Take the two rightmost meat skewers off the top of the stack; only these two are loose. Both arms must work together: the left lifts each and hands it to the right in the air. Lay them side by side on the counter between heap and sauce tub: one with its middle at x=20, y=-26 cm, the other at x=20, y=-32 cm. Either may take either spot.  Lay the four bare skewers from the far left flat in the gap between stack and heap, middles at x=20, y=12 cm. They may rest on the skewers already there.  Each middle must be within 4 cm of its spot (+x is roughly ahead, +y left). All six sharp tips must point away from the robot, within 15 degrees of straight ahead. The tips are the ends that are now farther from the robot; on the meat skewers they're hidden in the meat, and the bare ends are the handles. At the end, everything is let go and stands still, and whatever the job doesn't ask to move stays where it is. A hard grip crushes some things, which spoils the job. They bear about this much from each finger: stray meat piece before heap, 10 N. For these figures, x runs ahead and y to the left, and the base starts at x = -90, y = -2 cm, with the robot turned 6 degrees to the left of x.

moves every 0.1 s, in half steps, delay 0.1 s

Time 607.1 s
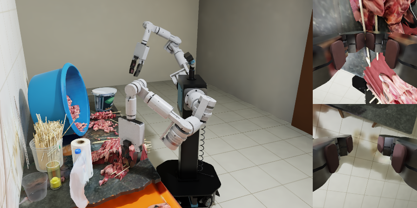C520 R448650861466594493446487583070e546583908 L465714583498600500423498564016e533648567 E500530

hold
hold
hold
hold
hold
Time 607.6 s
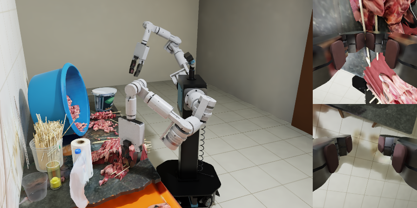C520 R448650861466594493446487583073e546583908 L465714583498600500423498564016e533648567 E500530

hold
hold
R500500500500500500505
hold
hold
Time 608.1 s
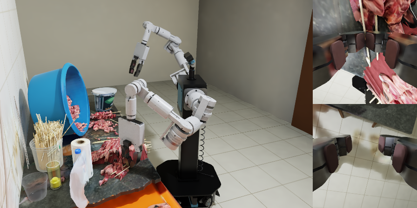C520 R448650861466594493446487583069e546583908 L465714583498600500423498564016e533648567 E500530

hold
R500500500500500500505
hold
hold
hold
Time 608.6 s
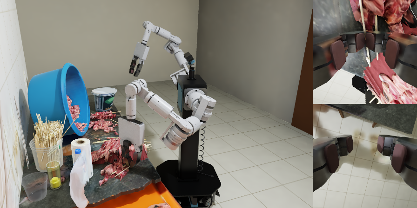C520 R448650861466594493446487583068e546583908 L465714583498600500423498564016e533648567 E500530

R500500500500500500505
hold
hold
hold
hold
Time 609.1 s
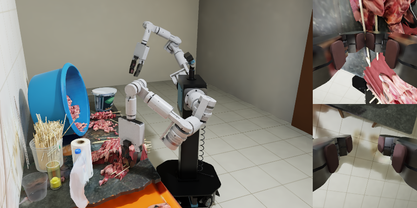C520 R448650861466594493446487583073e546583908 L465714583498600500423498564016e533648567 E500530

hold
hold
R500500500500500500505
hold
hold
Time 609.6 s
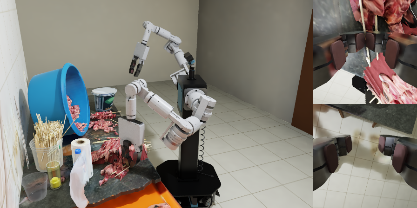C520 R448650861466594493446487583070e546583908 L465714583498600500423498564016e533648567 E500530

hold
R500500500500500500505
hold
hold
hold
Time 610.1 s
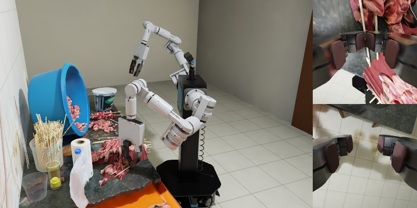C520 R448650861466594493446487583068e546583908 L465714583498600500423498564016e533648567 E500530

R500500500500500500505
hold
hold
hold
R500500500500500500505
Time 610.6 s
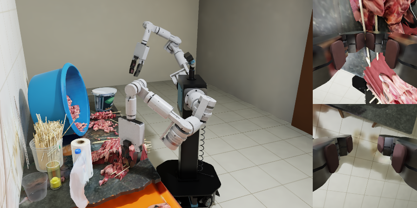C520 R448650861466594493446487583073e546583908 L465714583498600500423498564016e533648567 E500530

hold
hold
R500500500500500500505
hold
L500488500
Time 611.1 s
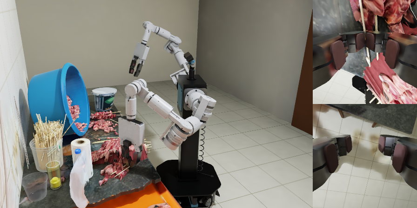C520 R448650861466594493446487583070e546583908 L465714583498600500423498564016e533648567 E500530

L500476500
R500500500500500500505 L500484500
L500482502
L500474500
L498470500
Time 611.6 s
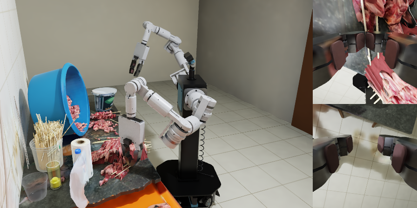C520 R448650861466594493446487583067e546583908 L466709582499600500423499564016e532646568 E500530

R500500500500500500506 L498478502
L498492502
hold
hold
hold
